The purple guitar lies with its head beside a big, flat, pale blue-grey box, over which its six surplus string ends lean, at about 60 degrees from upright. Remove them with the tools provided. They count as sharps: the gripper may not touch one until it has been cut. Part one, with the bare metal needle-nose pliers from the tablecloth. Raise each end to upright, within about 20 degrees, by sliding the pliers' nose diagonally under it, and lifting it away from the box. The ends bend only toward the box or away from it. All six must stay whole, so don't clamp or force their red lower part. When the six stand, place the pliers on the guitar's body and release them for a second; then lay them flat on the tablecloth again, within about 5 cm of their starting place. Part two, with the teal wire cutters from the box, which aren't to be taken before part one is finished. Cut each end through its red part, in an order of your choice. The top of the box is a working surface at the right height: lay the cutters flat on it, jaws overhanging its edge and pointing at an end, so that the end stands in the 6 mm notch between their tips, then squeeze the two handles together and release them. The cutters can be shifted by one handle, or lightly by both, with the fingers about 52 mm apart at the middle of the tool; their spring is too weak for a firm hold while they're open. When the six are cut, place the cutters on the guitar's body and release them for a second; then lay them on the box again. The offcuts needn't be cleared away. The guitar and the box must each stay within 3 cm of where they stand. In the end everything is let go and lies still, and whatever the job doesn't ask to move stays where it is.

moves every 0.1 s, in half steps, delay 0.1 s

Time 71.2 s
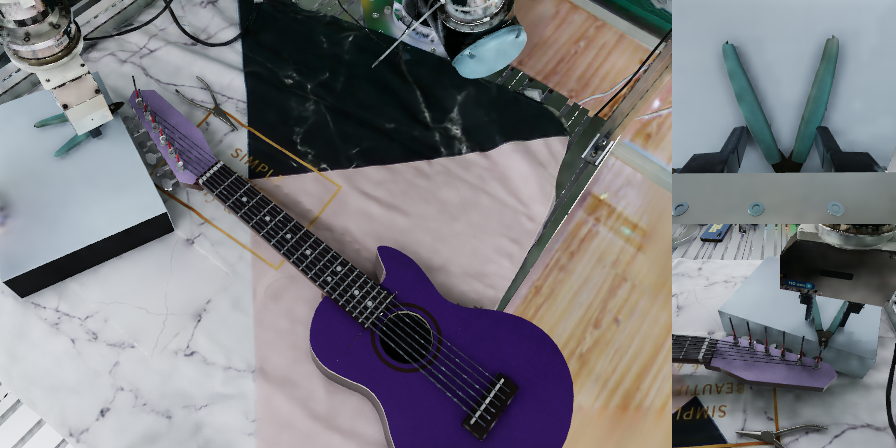C562 R421674380501600501558500418051

R500494498
R500488498
R503488495500500498500
R507490493501500496500
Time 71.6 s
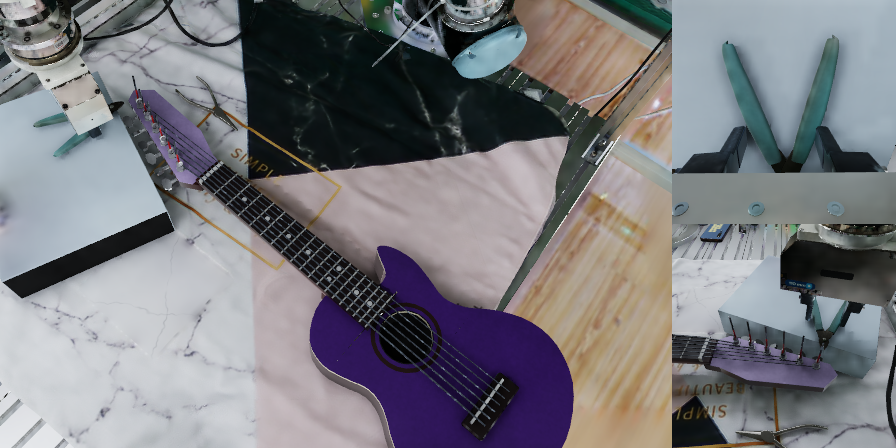C562 R421673380500600501558500418051

R509492490503500493500
R510494488505500491500
R510500488505500491500
R510500488505500493500
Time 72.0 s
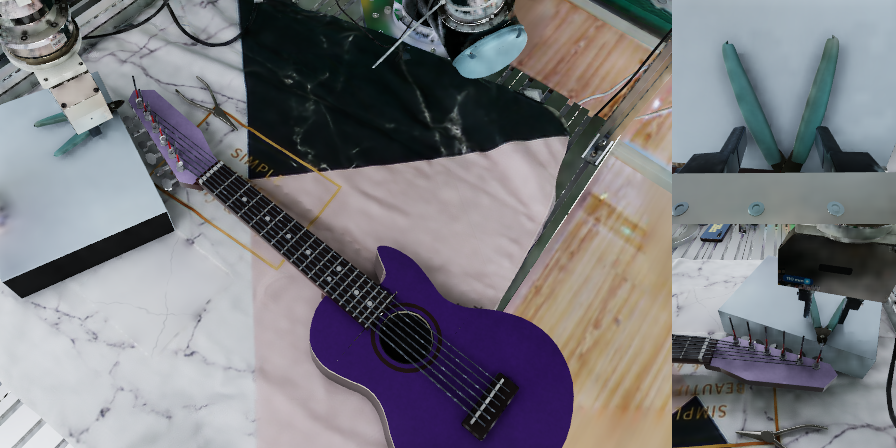C562 R422672379502600502558500418051

R509500490
R509500490
R507502491
R507502493
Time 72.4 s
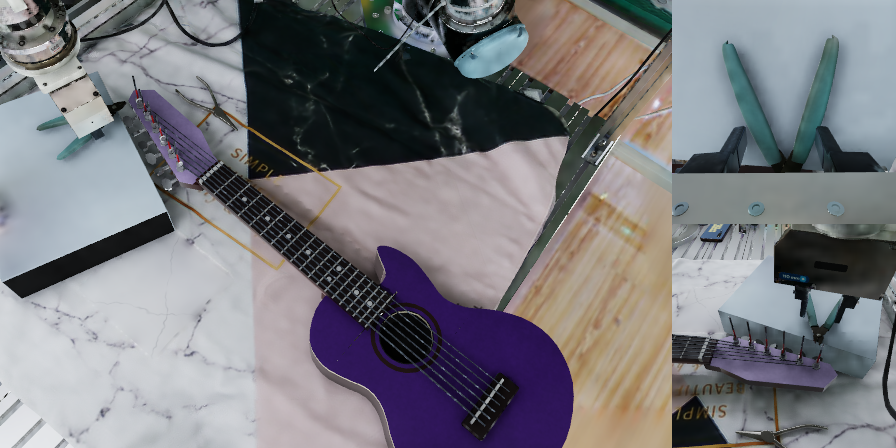C562 R423672378504600503558500418051

R507502493
R507502493
R507502493
R507502493
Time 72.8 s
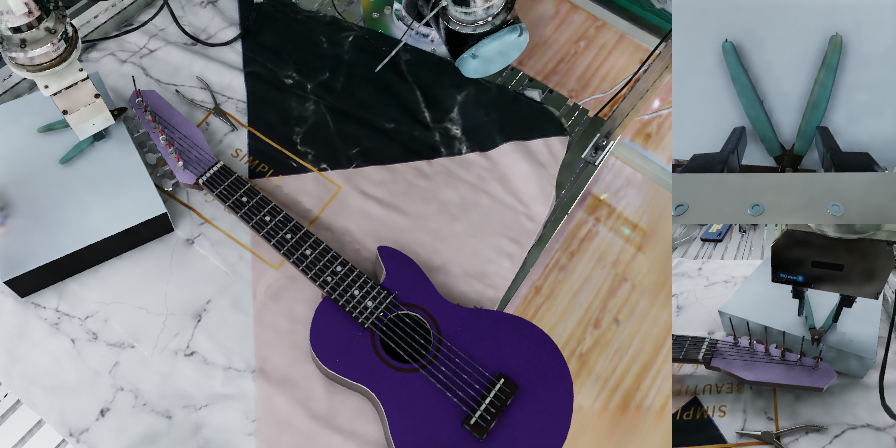C562 R424672378504600503558500418051

R509502492
R509500492
R509500492
R507500493
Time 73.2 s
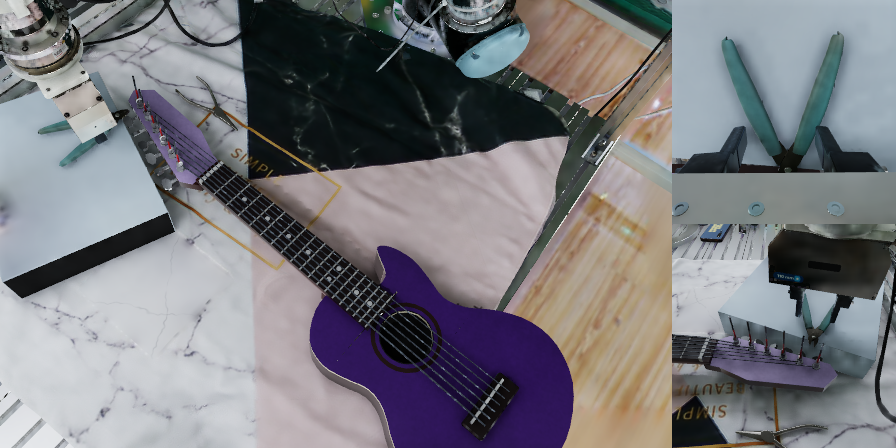C562 R425672377505600504558500418051

R505498493
R503498495
R503498495
hold
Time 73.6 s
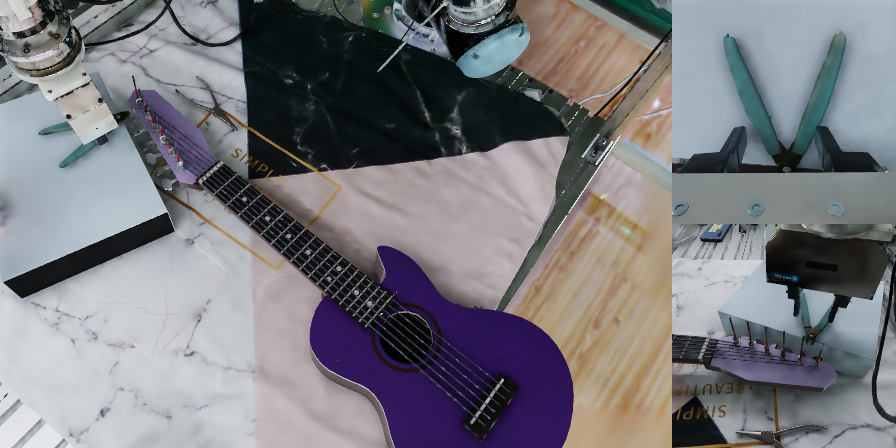C562 R425672376505600504558500418051

hold
hold
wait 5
R500502502500500500516
R500502502500500500516
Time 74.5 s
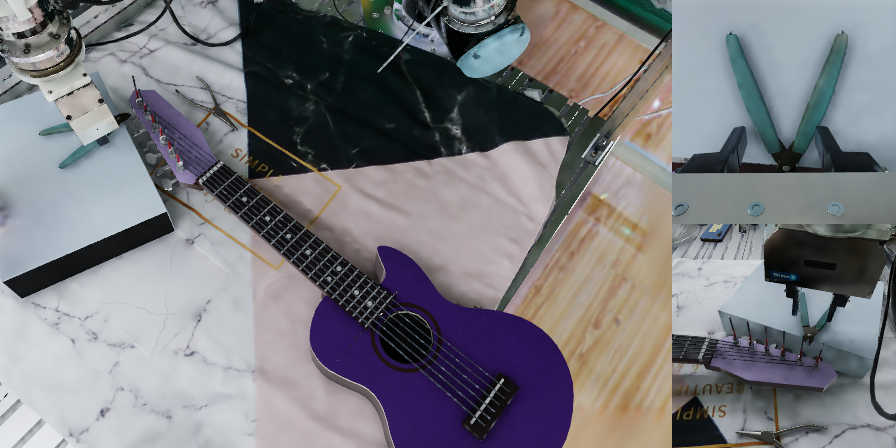C562 R425672376505600503558500418054

R500502502500500500511
hold
hold
hold
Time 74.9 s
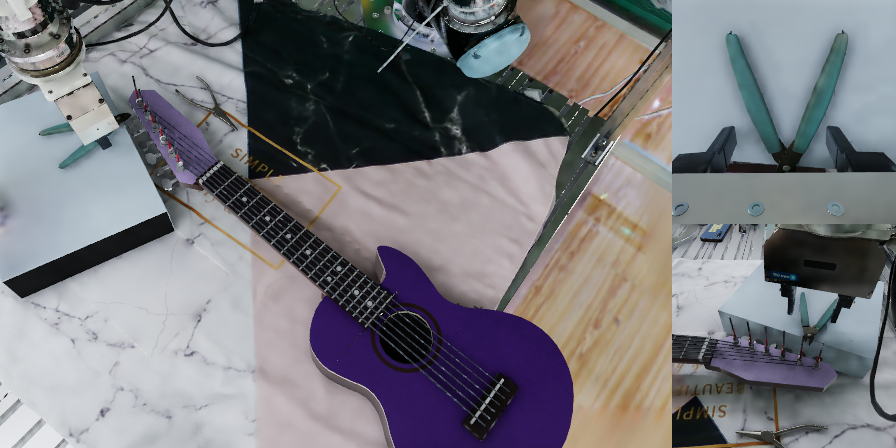C562 R426672376505600503558500418067

hold
R491502495497500505500
R482504491493498509500
R480506487494498511500
R482506489493498509500
R488508492497498505500
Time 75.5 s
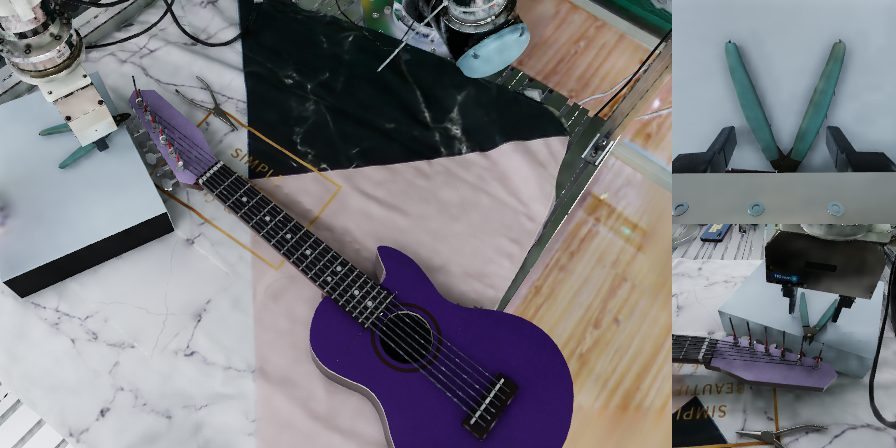C562 R424673375503600502558500419067

R493506495498498502486
R498504498498500500486
R500502498500500500490
R500502500
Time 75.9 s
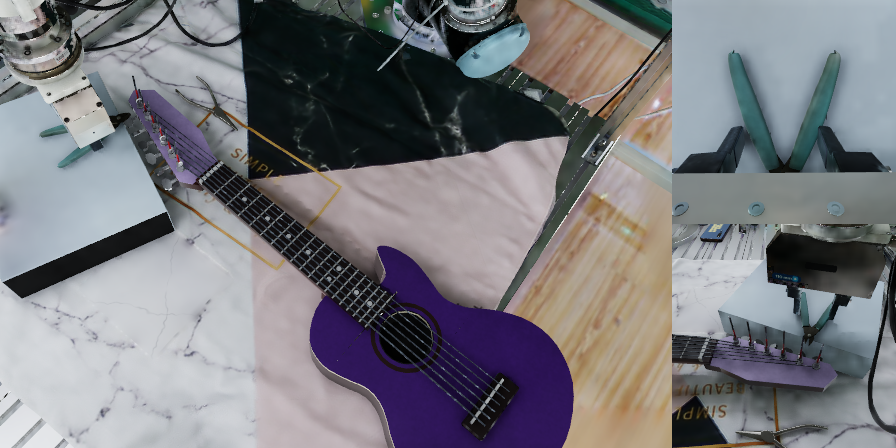C562 R423673375500600500559500419054

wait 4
R500496500
R500490500
R499490504502502498500
R499492508501504496500
R498494513503506495500
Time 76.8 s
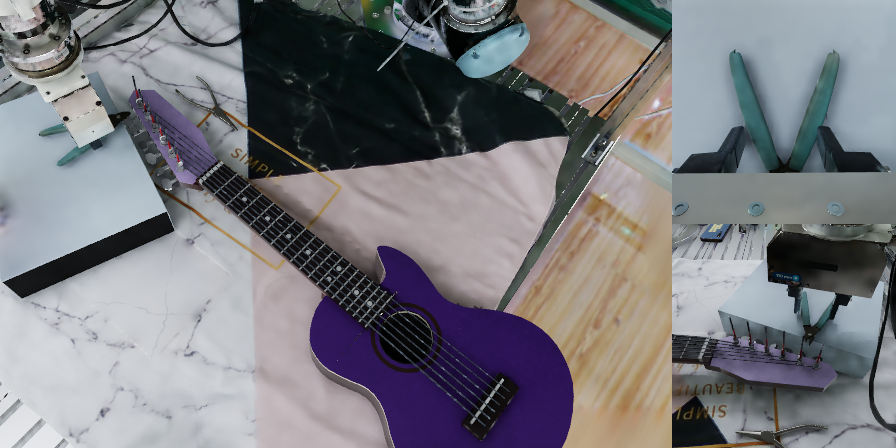C562 R423673375501600501558500419053

R497498517503506493500
R497498519505506493500
R497498517503506493500
R496500515503504495500
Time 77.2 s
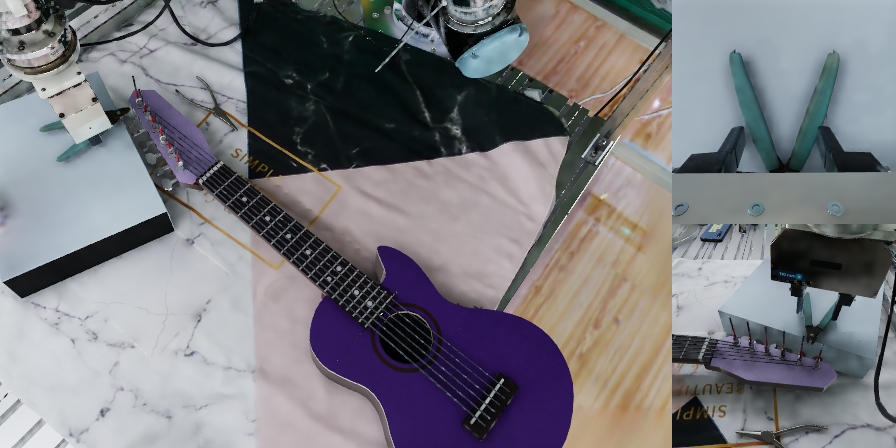C562 R423672376503600502557500417053

R498500513
R498500513
R498500513
R498500511
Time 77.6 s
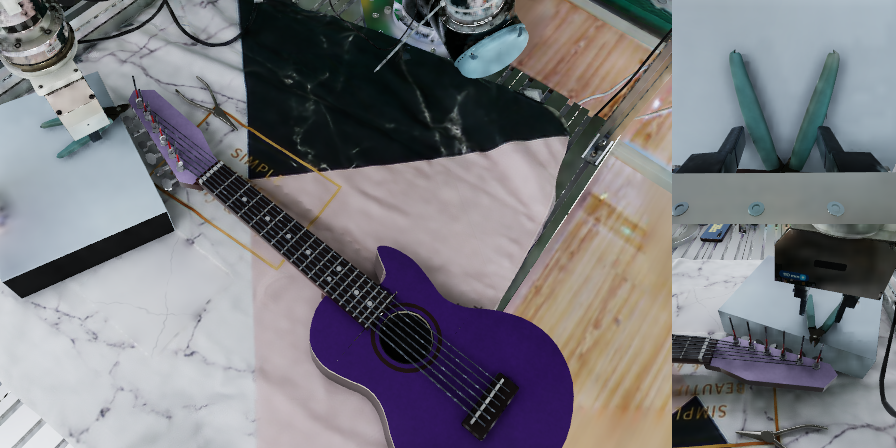C562 R423672378505600503555500417053

R498500511
R498500511
R500498510
R500498510
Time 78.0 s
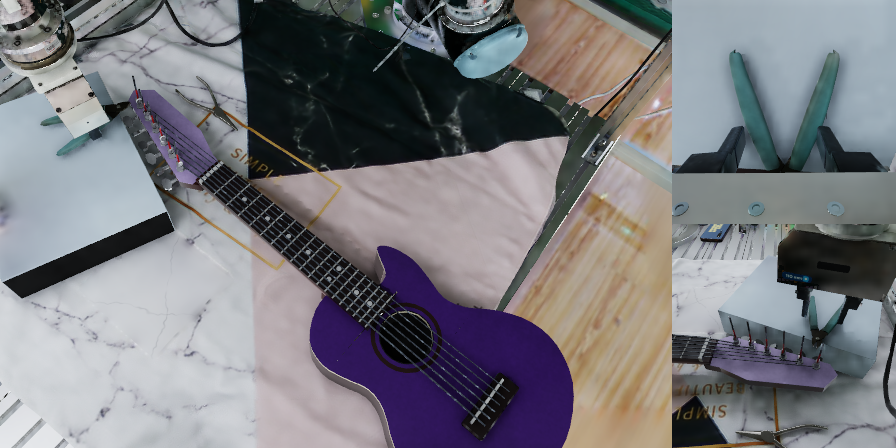C562 R422672379505600503555500417053

R500498510
R498498511
R498498511
R497496509
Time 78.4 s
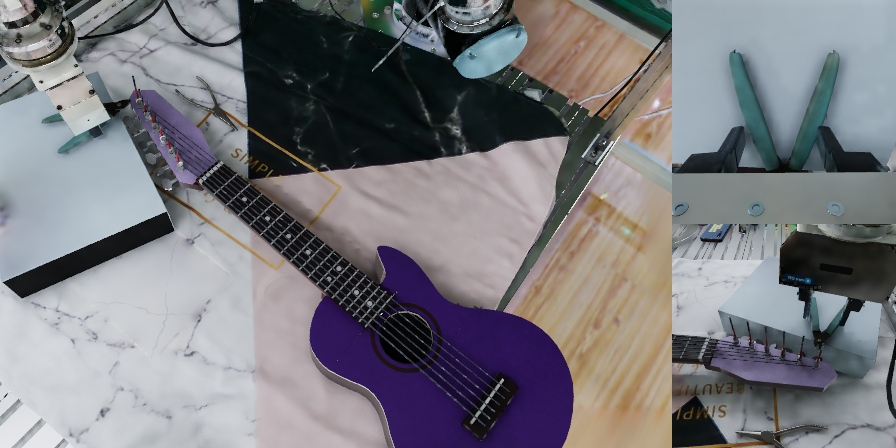C562 R422673380505600503555500417053

R497496509
R499496506
R499496506
R499498504
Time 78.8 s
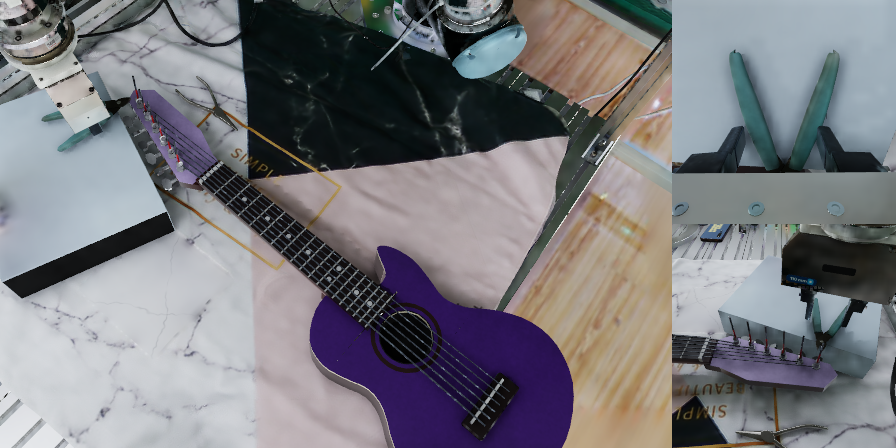C562 R422672381505600503555500417053

R498498502
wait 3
R503498504
R505498505
R509500507
R514500510
R518500511
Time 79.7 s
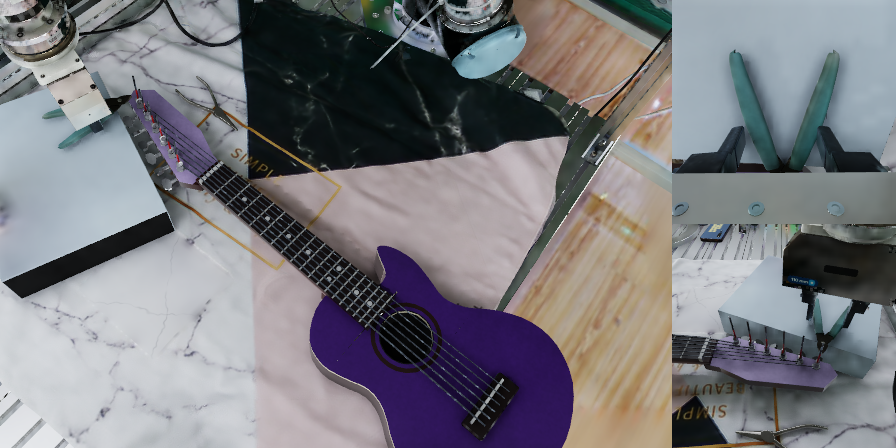C562 R422672382505600503555500417053

R520500513
R516502509
R512504508
R507504505500500500466
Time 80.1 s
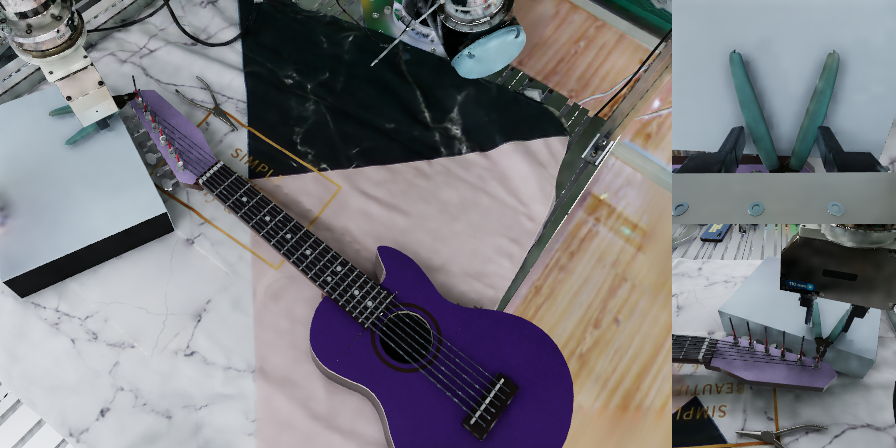C562 R424672383505600503555500417053

R504504501500500500466
R502504500500500500474
R502502500500500500475
R502502500500500500475
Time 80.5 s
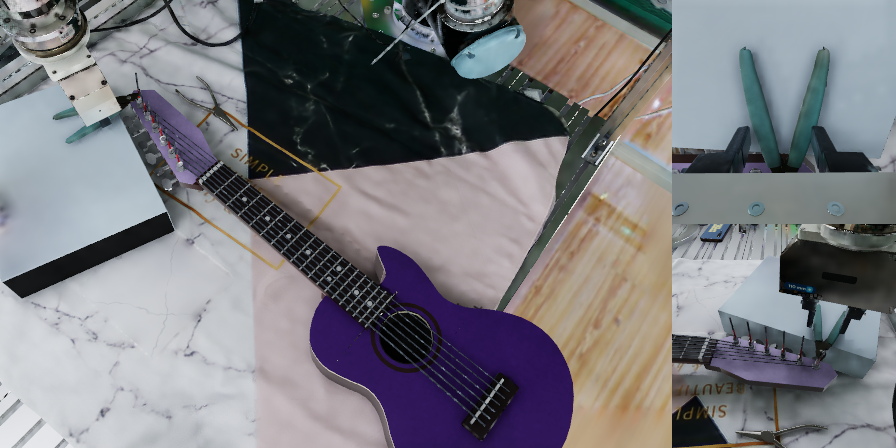C562 R425672384505600503555500417045

R500494498
R498486498
R495484495
R491484493
R485492486
R482502481
R484506480
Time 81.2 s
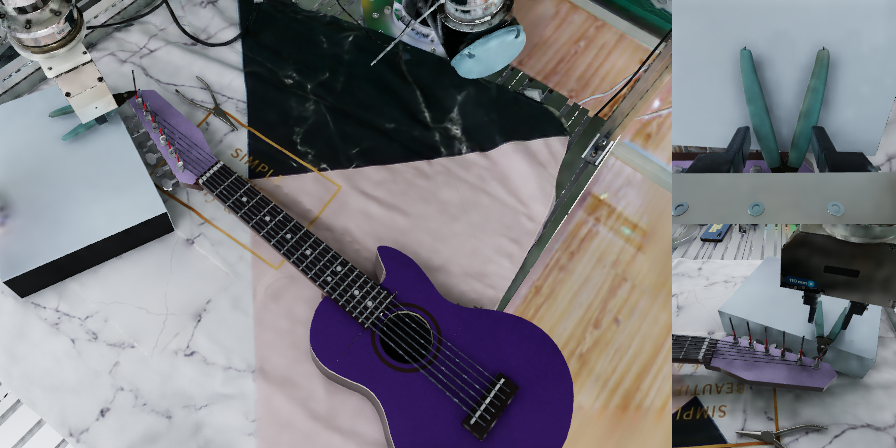C562 R424671383504600503555500417045

R488512480
R491516481
R495516485
R496512489497500505490
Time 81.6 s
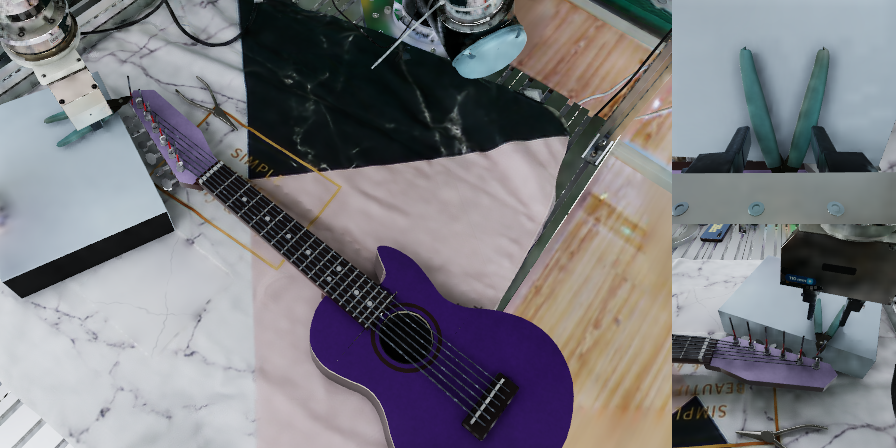C562 R423672382505600503555500417045

R497508492493500509490
R499508494493500509514
R499506496493500507507
R500506498497500505506
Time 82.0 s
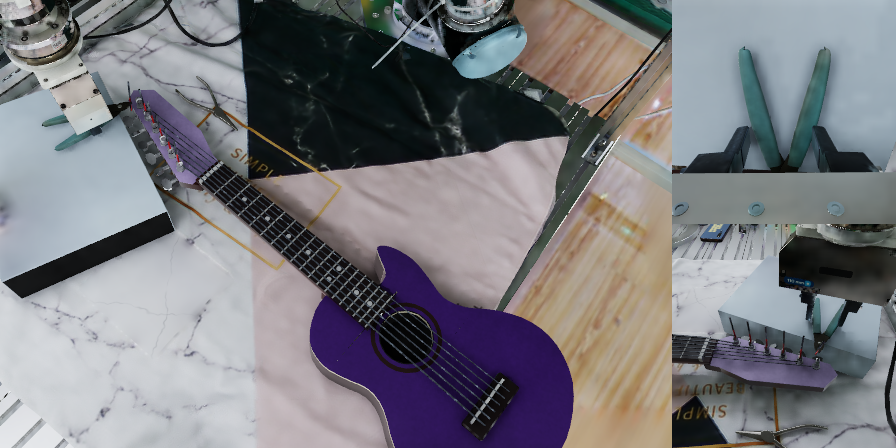C562 R422673380502600502555500417050

hold
hold
hold
R500494498
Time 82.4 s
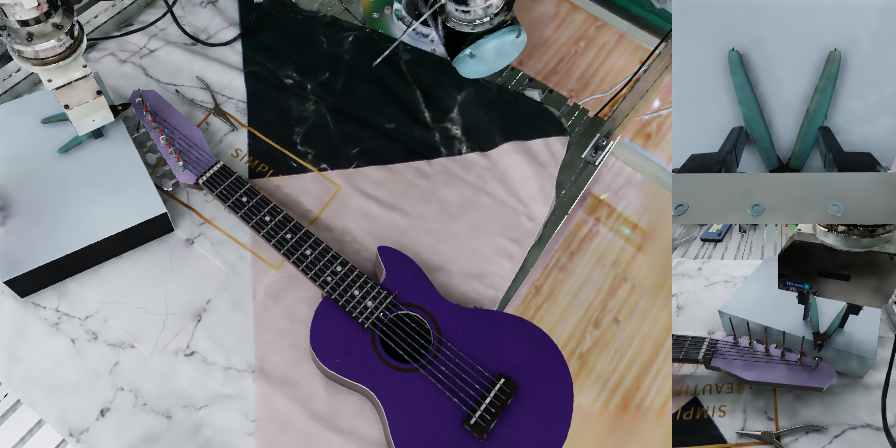C562 R422674380500600500555500417053

R500488498
R501488496502500498500
R505490493503500495500
R507492491505500493500
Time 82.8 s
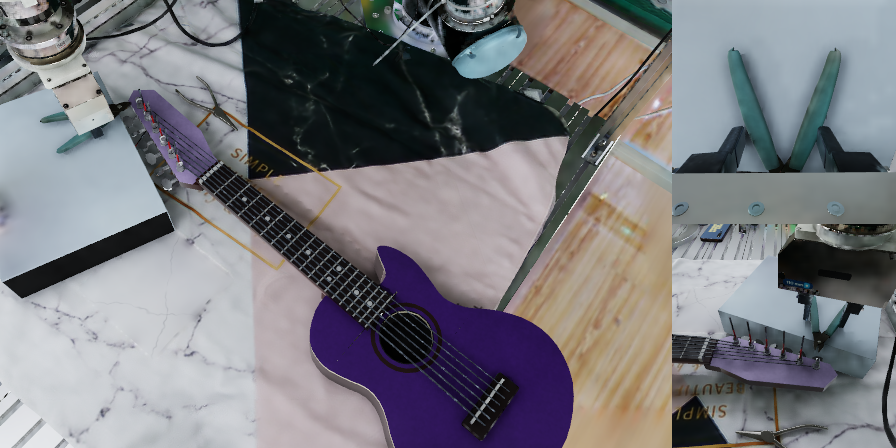C562 R422673380500600501555500417053

R509498490505500491500
R509500490505500491500
R509500490503500493500
R509500490
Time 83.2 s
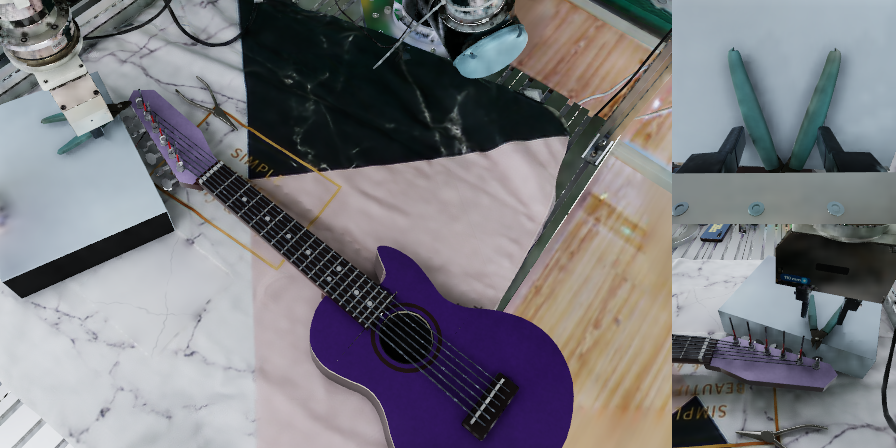C562 R423672379503600502555500417053

R509502490
R507502493
R507502493
R507502493
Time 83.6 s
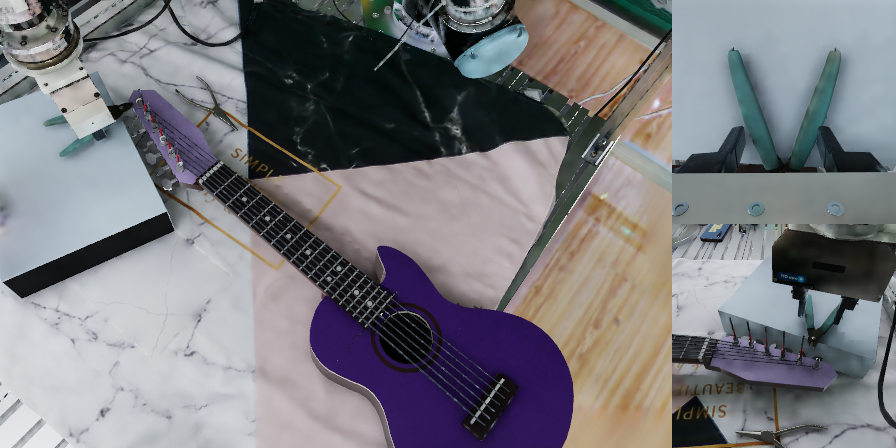C562 R424672378504600503555500417053

R507502493
R507502493
R509502492
R509502492
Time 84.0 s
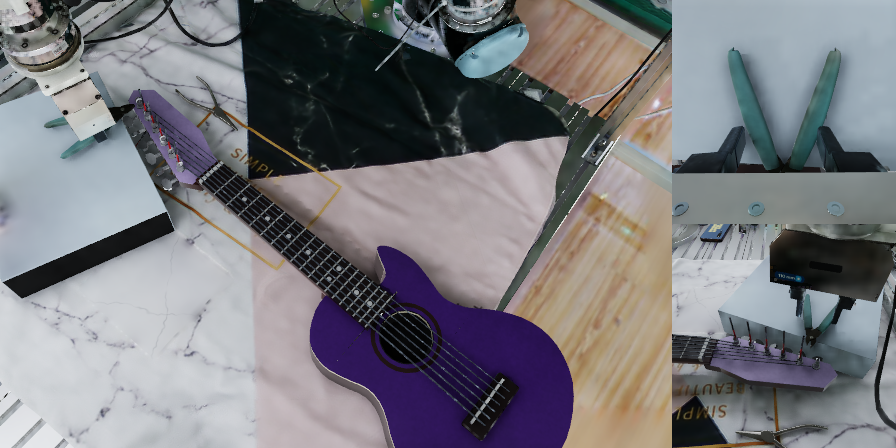C562 R425672378504600503555500417053

R509500492
R507500493
R505498493
R505498495
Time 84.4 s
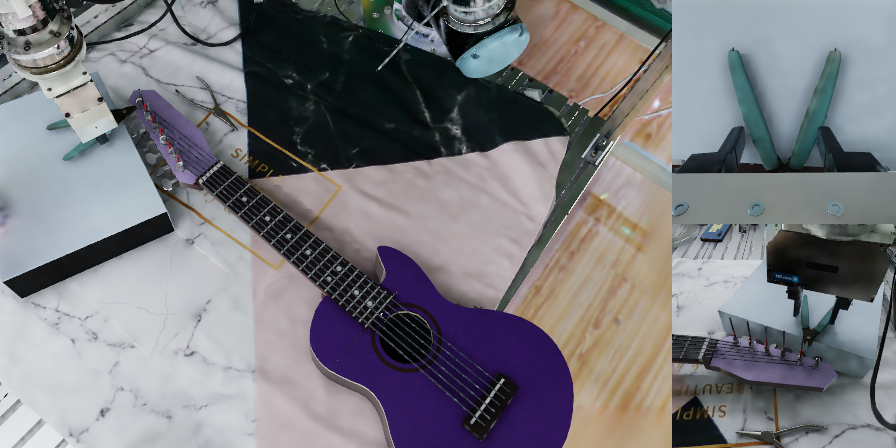C562 R425672377505600503555500417053

R503500495
R504500497
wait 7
R500500502
R503500506
R507500507
R510500510
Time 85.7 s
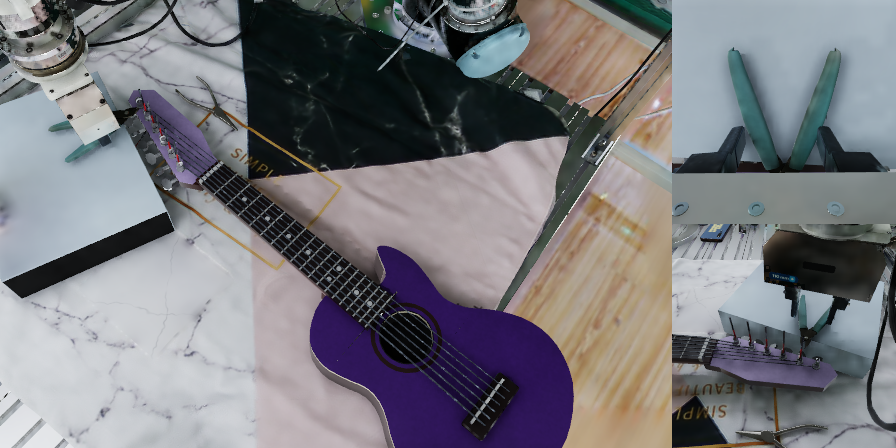C562 R426672376505600503555500417053

R514500512
R517500515
R512502512
R508502509
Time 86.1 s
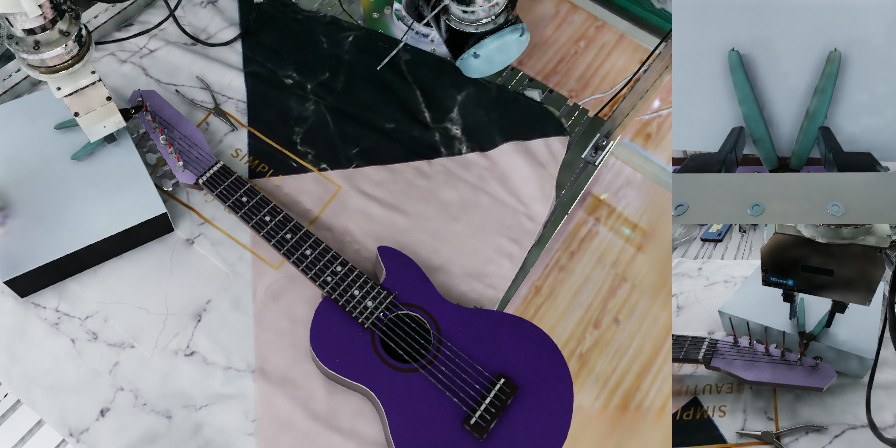C562 R428672378505600503555500417053

R503502506500500500466
R501502504500500500466
R500502502500500500475
R498502502500500500475
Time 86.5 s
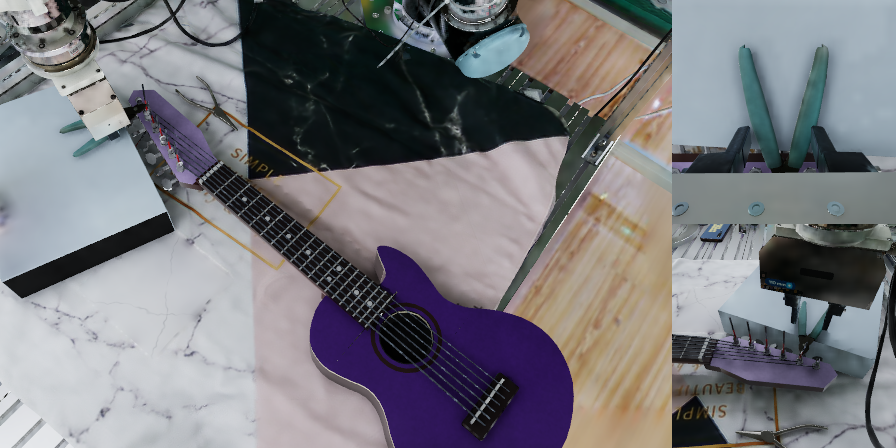C562 R429673378505600503555500417045

R498500500500500500475
R496492501
R496484499
R491484497
R489484494
R484494489
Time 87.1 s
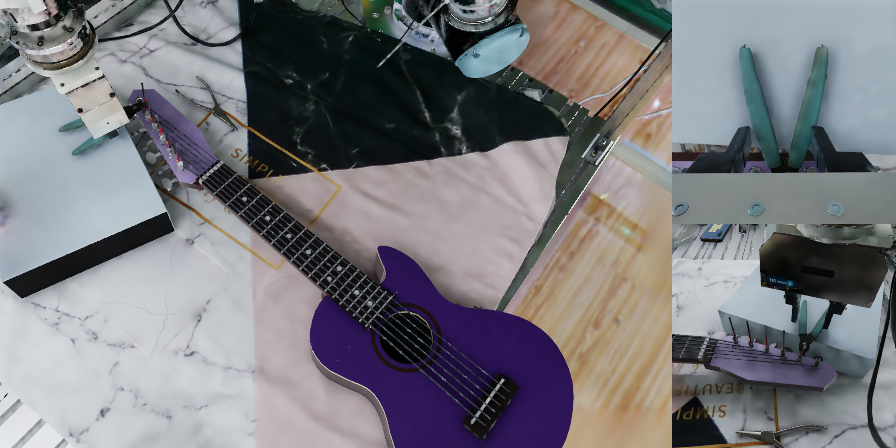C562 R429671378505600503555500417045

R483502483
R485506482
R488512480
R493516481
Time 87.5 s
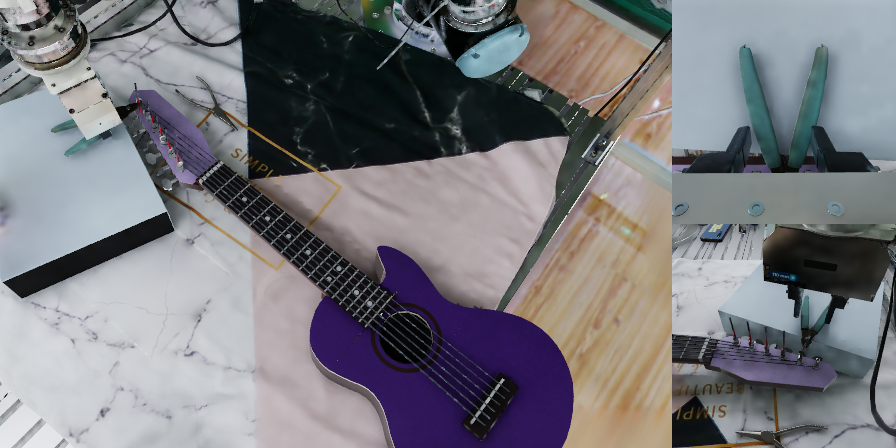C562 R427671377505600503555500417045

R495514485
R496512487497500507490
R496508490494500511490
R499508492494500511514
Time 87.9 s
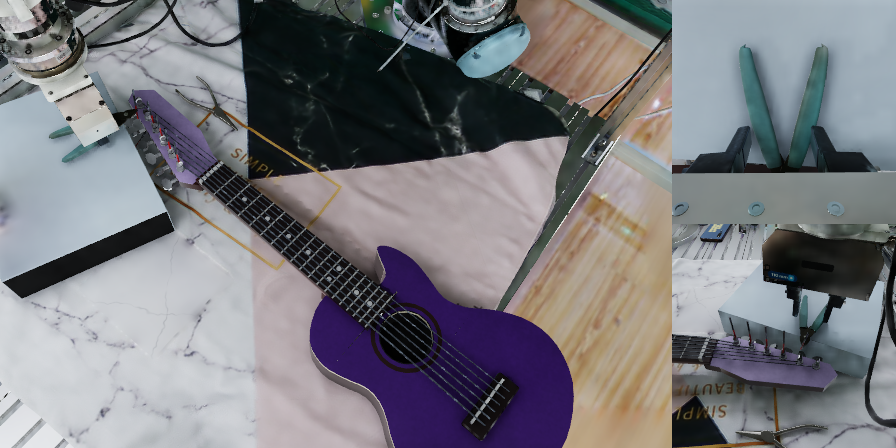C562 R426673376504600503555500417045

R501504494495500509507
R501504496497500505505
R502502498
hold
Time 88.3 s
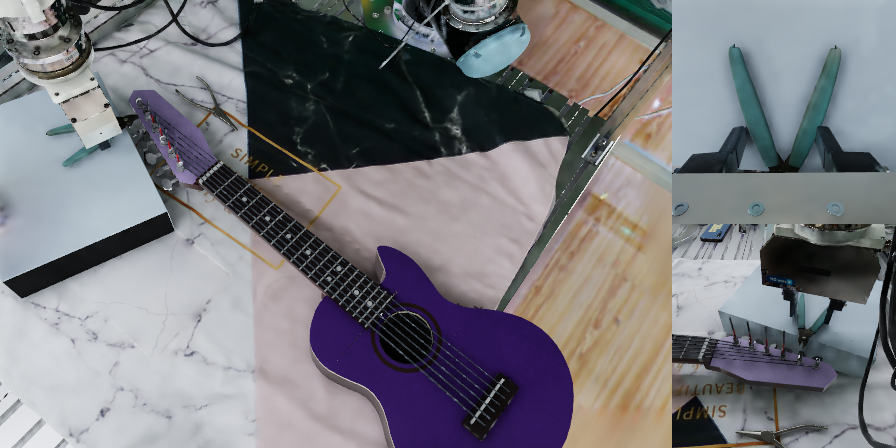C562 R426673375500600501555500417052

hold
R500494498
R500488498
R503488495502500498500
R507490493503500495500
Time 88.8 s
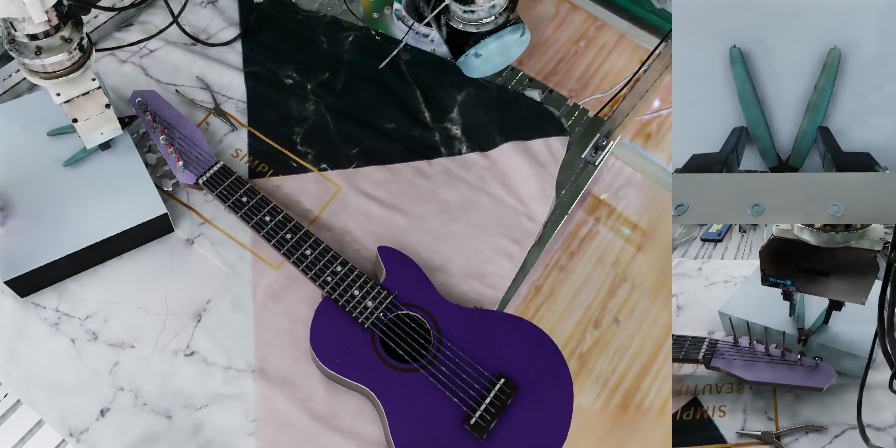C562 R426674375500600500555500417052

R509492490505500493500
R510498488505500493500
R510500490505500493500
R509502490505500493500
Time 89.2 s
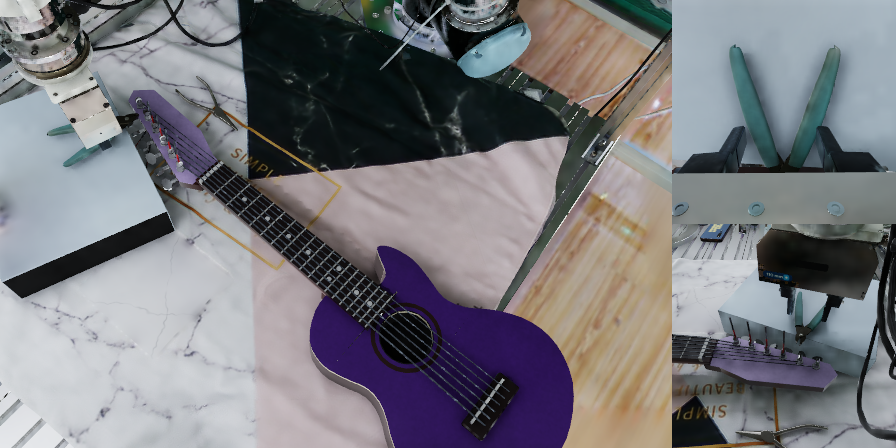C562 R427672374502600502555500417052

R509502490
R507502491
R507502491
R507502493
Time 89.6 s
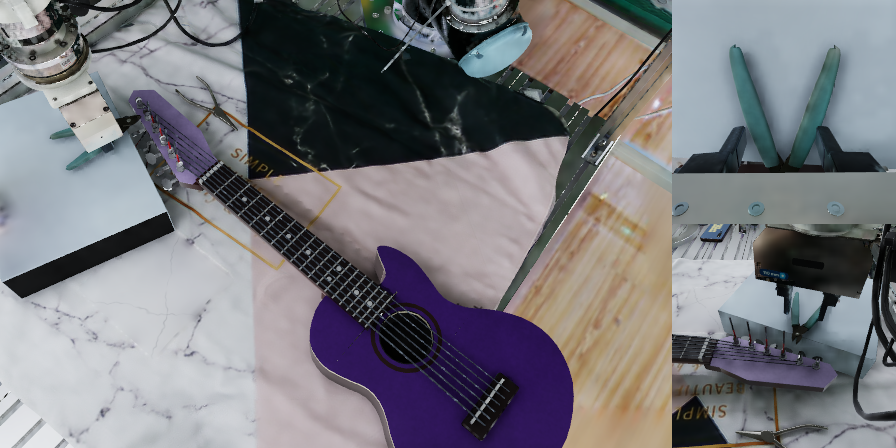C562 R428672373505600503555500417052

R507500493
R507500493
R507500493
R507500493
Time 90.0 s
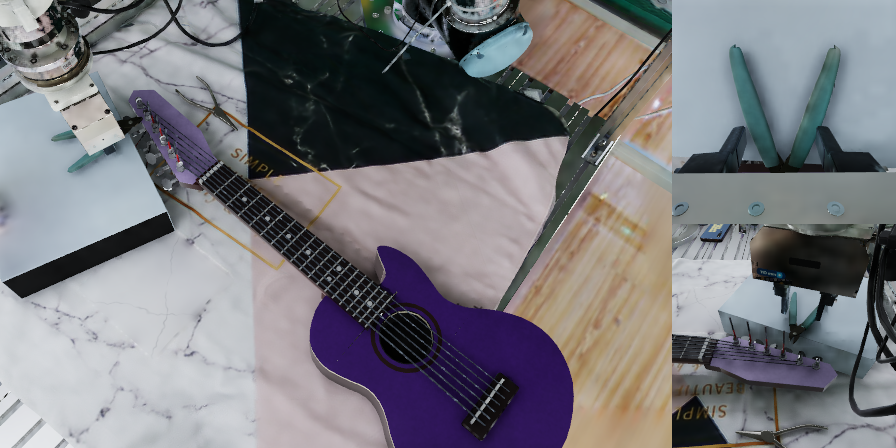C562 R429672372505600503555500417052

R505500493
R507500493
R507500493
R507500493
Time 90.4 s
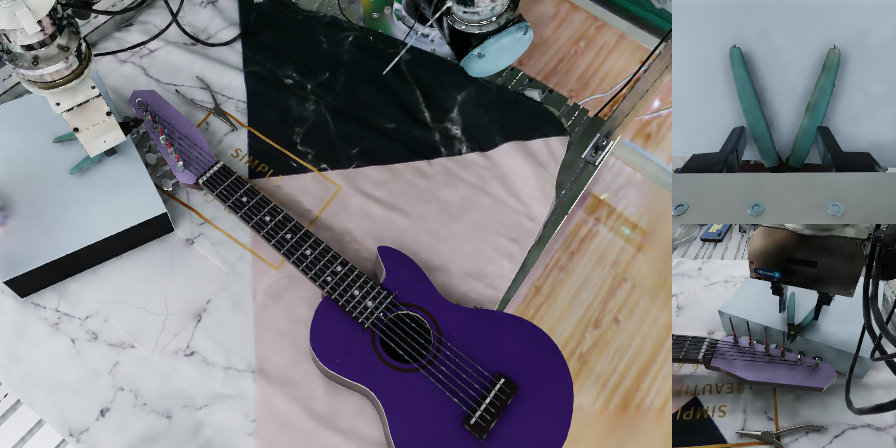C562 R429672372505600503555500417052

R505500495
R504500497
hold
hold
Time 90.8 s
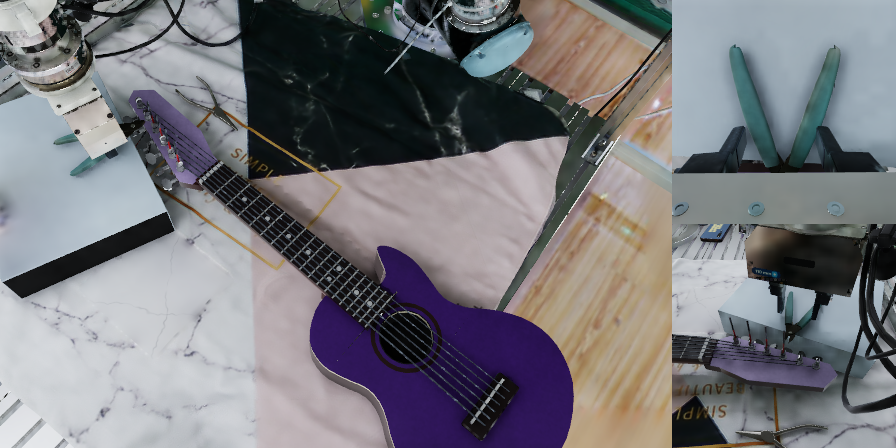C562 R430672371505600503555500417052

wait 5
R502500502
R503502504
R507502507
R512502508
R516502511
R518500513
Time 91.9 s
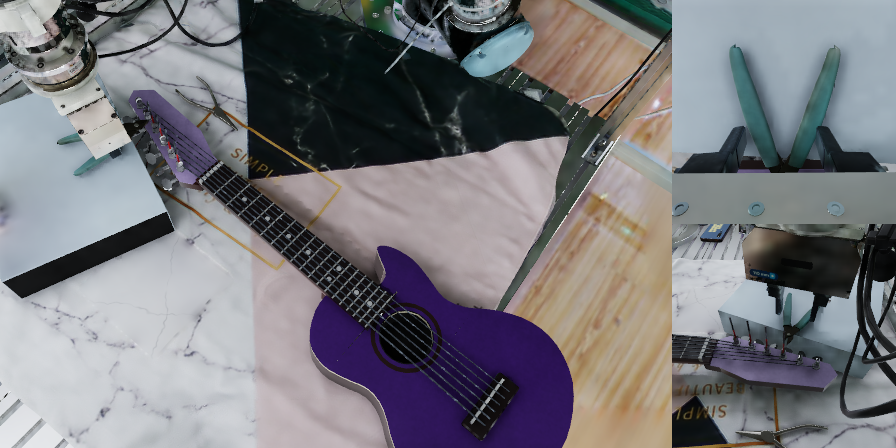C562 R431672371505600504555500417052

R514502512
R510504509
R505504507498500502468
R501504504498500502468
